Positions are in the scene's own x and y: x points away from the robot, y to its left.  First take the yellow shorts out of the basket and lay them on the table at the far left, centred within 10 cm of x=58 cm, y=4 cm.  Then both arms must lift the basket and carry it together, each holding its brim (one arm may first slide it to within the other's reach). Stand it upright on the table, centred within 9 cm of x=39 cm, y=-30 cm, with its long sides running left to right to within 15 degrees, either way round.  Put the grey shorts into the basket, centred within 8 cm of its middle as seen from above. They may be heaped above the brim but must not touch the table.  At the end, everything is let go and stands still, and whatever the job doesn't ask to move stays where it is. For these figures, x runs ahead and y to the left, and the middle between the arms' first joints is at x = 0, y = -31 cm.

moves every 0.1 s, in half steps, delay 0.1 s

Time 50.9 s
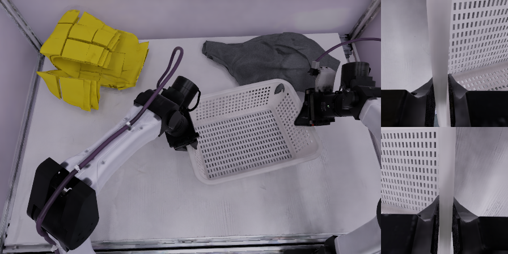C566 R569691335461584538592533522012 L492688316526596515593471525012

R438436501522518509490 L441450525518510491490
R438434503522518509490 L441448529518510491490
R436438503522520509490 L438448531518510491490
R422442496520522509490 L424450532518512493490
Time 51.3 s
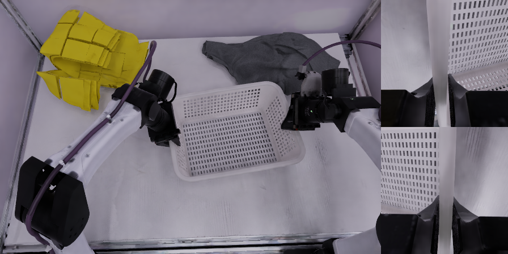C566 R558691332465584541594531516012 L481689319528595512594470517012

R442442501520518509490 L445450525518508493490
R444450501520520509490 L447458529518510493490
R444460499520522509490 L448464532518512491490
R440464497520524509490 L444470535518512493490
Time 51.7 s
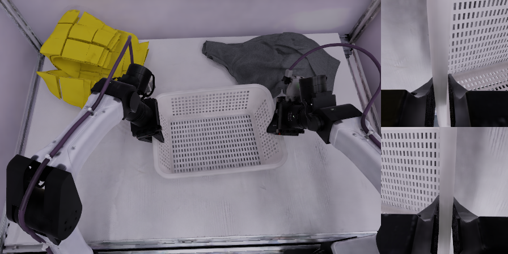C566 R548691329468584544595531509012 L469689322529595510595470511012

R454478504520520507490 L460486530516508491490
R477488513518514507490 L483498525516504491490
R493494518518510505490 L499504520514500491490
R501484522518508505490 L509496518515498489490
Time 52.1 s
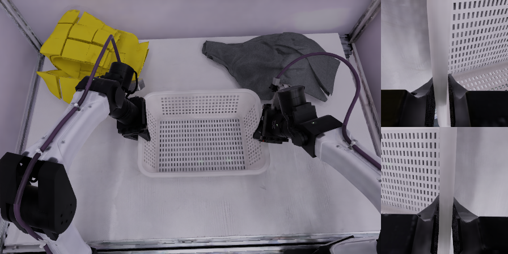C566 R539694326470583546595532504012 L461691323529595509595470504012

R503482526518506505490 L509492520516496491490
R505484526516506505490 L511492519514496491490
R505490524514504507490 L511496515512494491490
R503494520512504507490 L512496511510494492490
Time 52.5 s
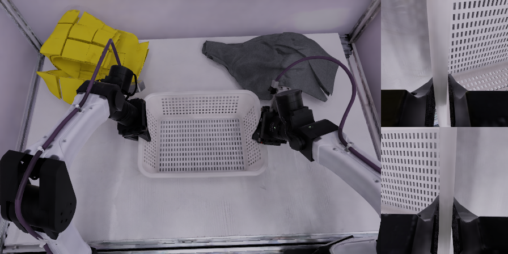C566 R539696327472582549595530504012 L461694325531594512595469503012

R503498518510504506490 L510498506508494492490
R503502514508504506490 L510502502506494494490
R504504510506504508490 L510506500504494494490
R504502506504504508490 L510504496502494494490
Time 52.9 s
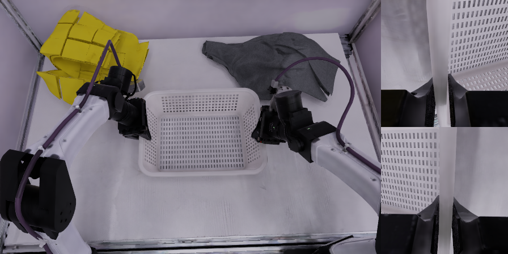C566 R539697328472580552595530505012 L461695326532594514595468502012

R504502504502504506490 L510502496502494496490
R504502502500504506490 L510502496502494496490
R506502500500504506490 L510502496502494498490
R504502500500504506490 L510502496502494498490
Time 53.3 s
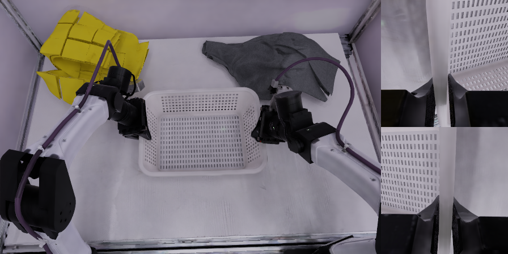C566 R539697329471579554595531505012 L461695326533593514594467502012

R504502500500504506490 L510502496502494498490
R504502500500504506490 L510502496502494498490
R506502500500504506490 L510502496502494498490
R506502500500504506490 L510502496502494498490
R504502500500504506490 L510502496502494498490
R504502500500504506490 L510502496502494498490
R506502498498504506490 L510502496502494498490
R504502498498504506490 L510502496502494498490
R504502498498504506540 L510502496502494498540
R506502498498504506540 L510502496502494498540
R504500500500504506540 L510502496502496498540
R502480510506502508514 L510490502506498498515
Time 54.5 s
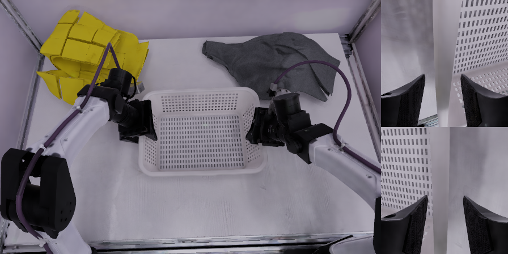C566 R540701327473582550596529504051 L461698325532594513594467505051

R495466518510502508511 L510482508510500498511
R495466518512502509506 L506482506508502498505
R497468518512502507500 L502482502506502498500
R497472518510502506500 L502480502506502498500
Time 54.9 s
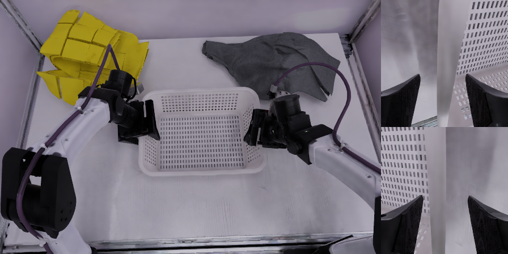C566 R540700327472582550595531504063 L461698326533593514594466506063

R499482514508500504500 L502482502506502500500
R504468498 L494462496
R511446483 L485448489
R519408477500498498500 L469420478
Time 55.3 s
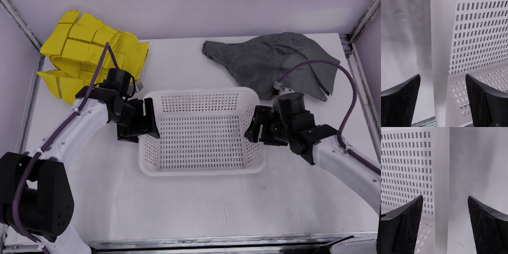C566 R540696328470579553594533504063 L461695326533593517594466505063

R527382475 L455394474
R522410493499492484500 L442396467506506504500
R518458501495484472500 L428412456512508509500
R514506499490480463500 L434442449510510510500
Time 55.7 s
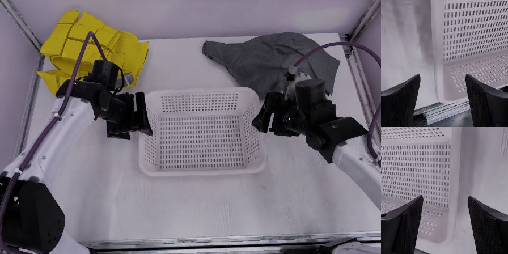C566 R542677330469574560594534506063 L456681323533592521594466504063

R513530515488480457500 L431466441511512517500
R511532529492478456500 L427488436511512519500
R506524538496478458500 L423498438511512521500
R506520546500476456500 L419492442515512521500
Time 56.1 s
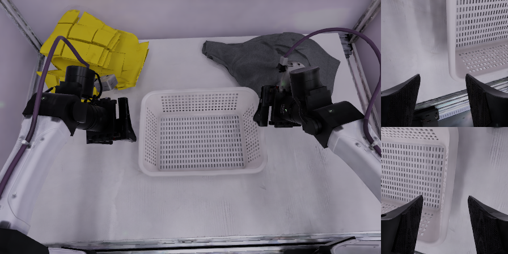C566 R543677334475579556597521514063 L447673315529591529596471497063

R508520550500476456500 L419488446519514521500
R508520550500476456500 L422492448519514521500
R508522550500476456500 L422492448519516523500
R508524550500476454500 L424492448519516523500
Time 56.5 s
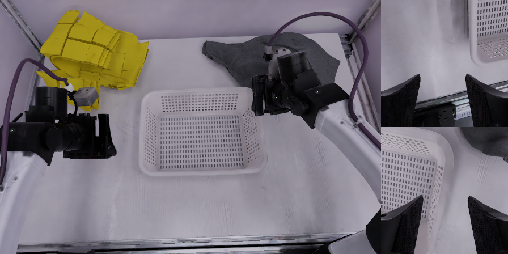C566 R543677343481580557597506524063 L436669306523589539597480491063

R506522548500476456500 L426494450517516521500
R505522552500476454500 L424494448517516521500
R507522552500476454500 L427492446517518521500
R508520550500478456500 L434494447515518519500
